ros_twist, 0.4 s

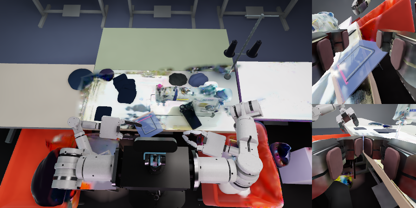R 289 -187 102, 36 92 -17, 93 -36 0, 17. L 323 130 77, -3 -98 -20, -83 13 -54, 71. Camera -129 -10 1393, 46 2 -89, 2 -100 -1

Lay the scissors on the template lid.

right_twist: {linear: {x: 0.000, y: 0.000, z: 0.000}, angular: {x: 0.00, y: 0.00, z: 0.00}}
right_gripper: {position: 0.017}
left_twist: {linear: {x: 0.025, y: -0.051, z: -0.003}, angular: {x: -0.04, y: 0.14, z: 0.11}}
left_gripper: {position: 0.074}
